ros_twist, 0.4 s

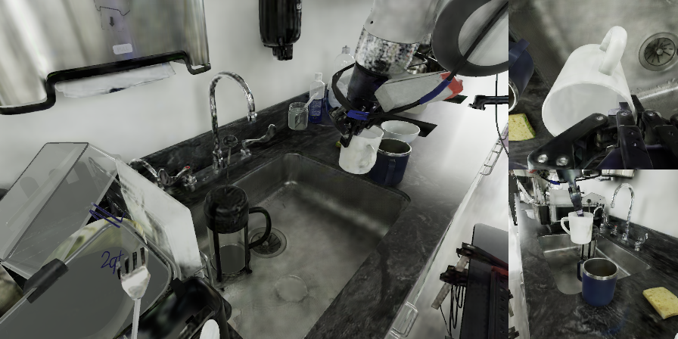R 477 -8 178, 24 -14 -96, 50 86 0, 7. Camera 310 518 441, 53 -66 -53, -80 -60 -4

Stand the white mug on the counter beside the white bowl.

twist: {linear: {x: -0.027, y: -0.106, z: 0.035}, angular: {x: 0.00, y: 0.01, z: -0.19}}
gripper: {position: 0.000}
